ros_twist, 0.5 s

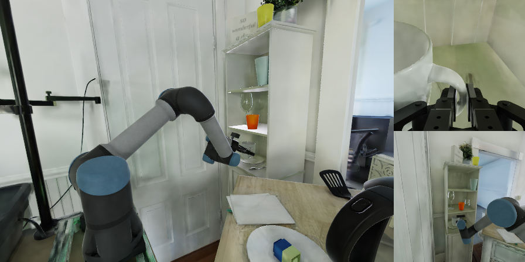R 792 182 96, 78 -45 -44, -45 -89 12, 10. Camera 7 -458 434, 51 84 -18, 85 -53 -4

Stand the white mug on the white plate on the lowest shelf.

twist: {linear: {x: 0.023, y: 0.009, z: -0.012}, angular: {x: -0.01, y: -0.04, z: -0.01}}
gripper: {position: 0.000}
